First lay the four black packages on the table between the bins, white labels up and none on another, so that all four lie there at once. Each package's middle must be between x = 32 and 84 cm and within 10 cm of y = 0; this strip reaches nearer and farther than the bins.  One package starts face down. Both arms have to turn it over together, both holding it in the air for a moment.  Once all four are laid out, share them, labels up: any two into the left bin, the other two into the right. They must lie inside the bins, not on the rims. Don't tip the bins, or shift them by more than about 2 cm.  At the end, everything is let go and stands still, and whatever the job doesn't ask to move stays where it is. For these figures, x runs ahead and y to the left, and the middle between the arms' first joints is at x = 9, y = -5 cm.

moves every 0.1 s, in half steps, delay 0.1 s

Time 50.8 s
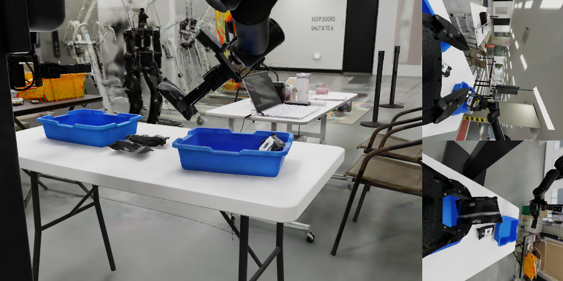C514 R479549557427563528532495595067e510472466 L413523597597497524524494403103e309493519

R435482513510506525490 L516498479502524496500
R437484513508504523490 L516500479502524496500
R433480517510506527490 L518498473502530494500
R441484516508506525490 L516498479502524496500
R441486512508506523490 L516498479502524496500
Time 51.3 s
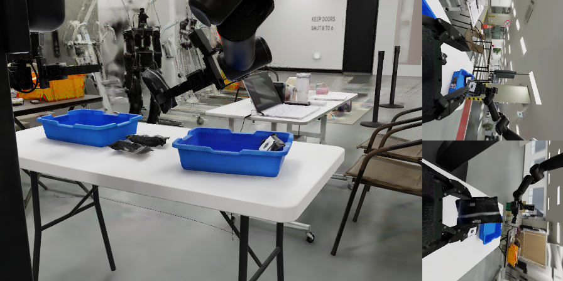C514 R463543562417542536538495592067e505479466 L417523589600492500500495400100e312495528

R435480517510506527490 L518498471502528494500
R439484515508506525490 L516498479502524494500
R439486515508506523490 L518498479502524494500
R435478517510506527490 L520498474502528494500
R441482514508506525490 L518496479502524496500
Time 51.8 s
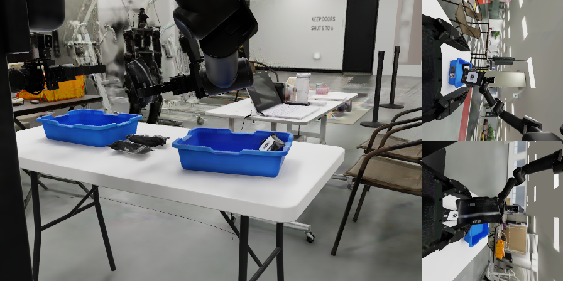C514 R449538566412520543543496590067e497487467 L421523582597488477476496403100e318497535

R449488510505504520490 L517496483502520496500
R457488511505504518490 L513500483502520496500
R461488511505504516490e460526505 L513498485502516496500
R467492509505504514490e464522503 L511498489500512496500
R474494506503504512490 L509498489500510498500
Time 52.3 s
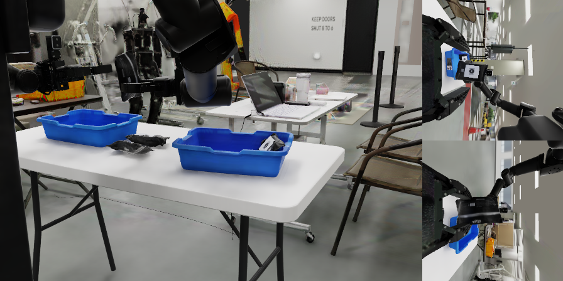C514 R438534569412503547547498588067e489493469 L424523577591485460460499409100e325499542

R484498501500502506490 L506498496500506498500
R484498501502500506490 L504498496500506498500
R484496503502502506490 L506500494500506498500
R482496503500502506490 L506498494500506498500
R484496501502502506490 L506498494500506498500
